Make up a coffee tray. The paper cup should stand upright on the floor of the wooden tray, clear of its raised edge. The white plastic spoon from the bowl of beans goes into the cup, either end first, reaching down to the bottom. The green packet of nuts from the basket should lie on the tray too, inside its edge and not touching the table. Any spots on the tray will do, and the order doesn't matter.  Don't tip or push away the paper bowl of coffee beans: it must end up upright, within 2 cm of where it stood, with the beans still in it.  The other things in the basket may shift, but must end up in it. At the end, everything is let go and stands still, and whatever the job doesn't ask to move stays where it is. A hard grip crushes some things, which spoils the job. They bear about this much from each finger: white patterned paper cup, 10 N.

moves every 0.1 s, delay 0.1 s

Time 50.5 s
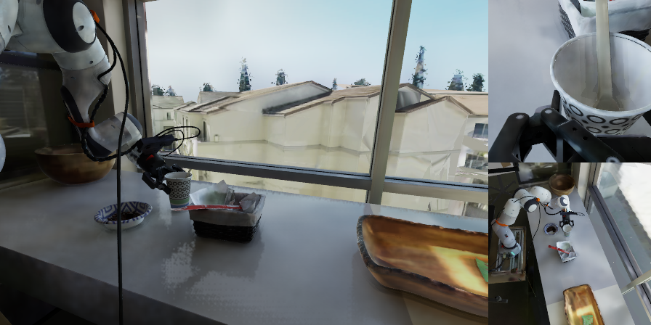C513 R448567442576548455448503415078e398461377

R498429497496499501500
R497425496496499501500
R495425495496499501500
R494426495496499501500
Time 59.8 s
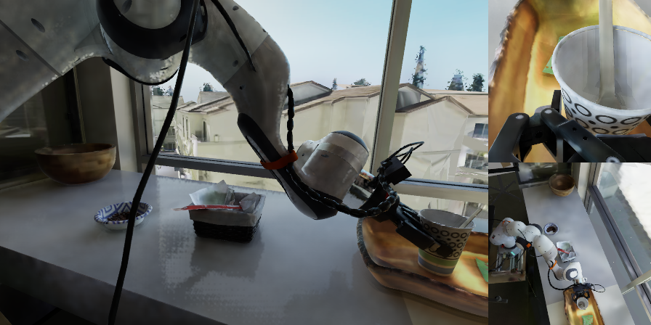C513 R605570363581547464459500409078e464477346

hold
hold
hold
R498500499
R498500499
R498500499
R498500499
R498500499
R498500499
R498500499
R498500499
R498500499
R498500499
R498500499
R498500499
R498500499
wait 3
R499499500500501500510
R499499500500501500510
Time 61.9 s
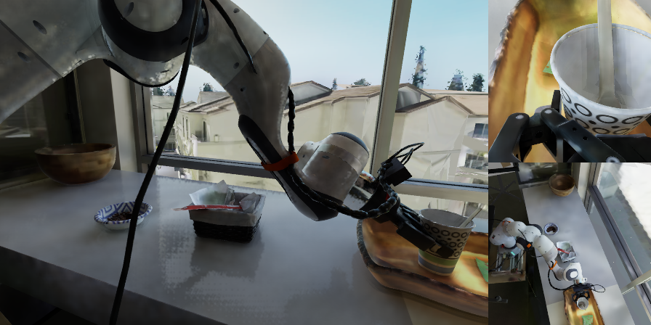C513 R605570363581547464459500409079e465477346

R499499500500501500508
hold
hold
hold
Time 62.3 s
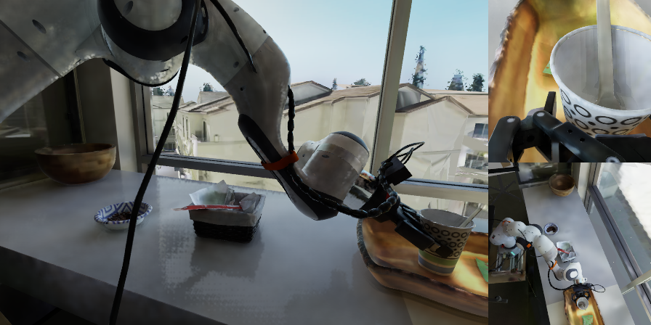C513 R605570363580547464458501409088e464477346

hold
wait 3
R496498501
R492497503
R484494507
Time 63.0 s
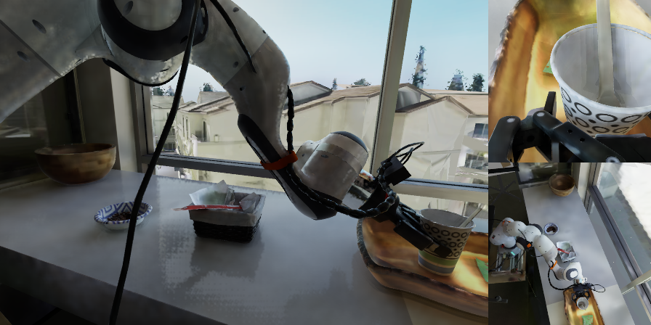C513 R604570363580547463458500409088e464476347

R477490509
R471479512
R467469512
R465457512
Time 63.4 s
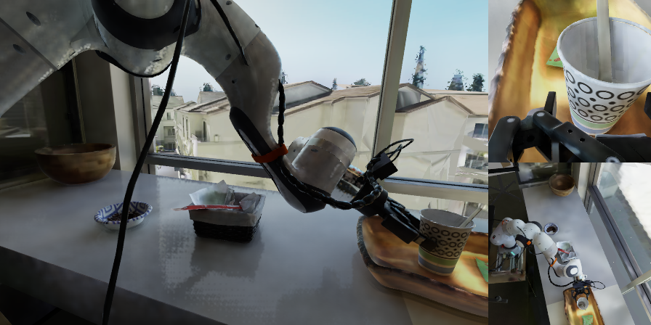C513 R598567368580547463458500409088e460471348

R464449511
R472461505
R481476500
R490491496
